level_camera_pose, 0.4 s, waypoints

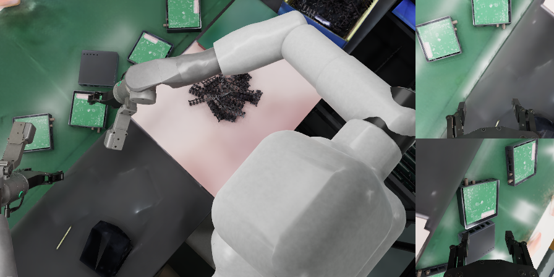R -285 1055 269, -57 82 4, -82 -57 5, 56. L -406 984 74, 2 97 25, 100 0 -8, 72. Camera 1154, 0 99 16, 100 0 0
R429764317443582504418443505056 L398746268502597525600500492072

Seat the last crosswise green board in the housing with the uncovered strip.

R429762317443582504418442505058 L399746268502597525600500492072
